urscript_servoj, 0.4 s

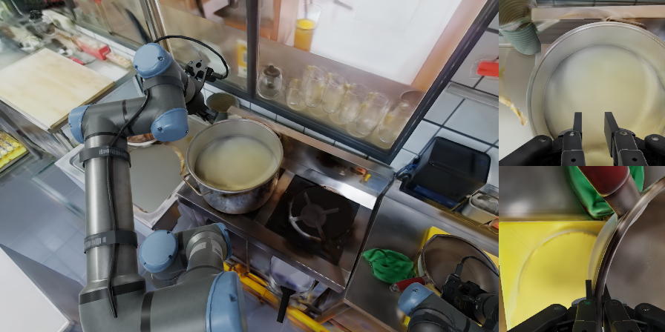R joints -101 -74 -143 -35 93 -100, 349 -492 130, 32 0 -95, 95 -1 32, 5. L joints -45 -54 -111 -85 71 41, 369 371 414, 45 0 -89, 0 -100 0, 22. Camera -88 -62 1006, 50 31 -81, 53 -85 0
servoj([-1.7588, -1.2911, -2.4898, -0.6138, 1.6293, -1.7493]) # right
rq_move(240) # right
servoj([-0.7828, -0.9380, -1.9458, -1.4854, 1.2459, 0.7155]) # left
rq_move(190) # left

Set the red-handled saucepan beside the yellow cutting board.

servoj([-1.8267, -1.3434, -2.4709, -0.5847, 1.6473, -1.8052]) # right
rq_move(255) # right
rq_move(192) # left
